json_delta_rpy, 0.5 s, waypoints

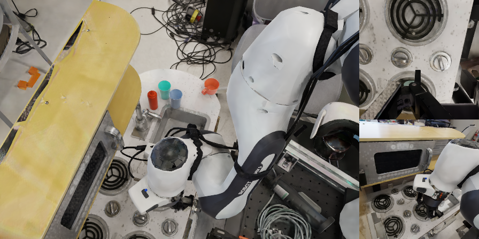R 508 113 201, 4 4 -100, -99 -13 -5, 58. Camera 397 305 1090, 16 -46 -88, -94 -34 0

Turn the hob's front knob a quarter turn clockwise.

{"arm": {"position": {"x": -19.7, "y": 27.8, "z": -73.1}, "rotation": {"roll": -2.4, "pitch": 2.6, "yaw": 16.9}}}
